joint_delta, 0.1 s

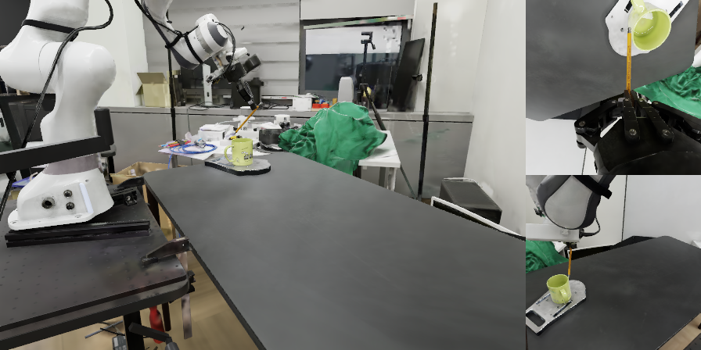R joints 53 19 -26 -115 -29 145 83, 610 262 257, 41 -23 -88, 52 85 2, 7. Camera 13 -941 413, 44 84 -30, 88 -47 -2

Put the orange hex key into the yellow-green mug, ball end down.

R536558478557429501557493
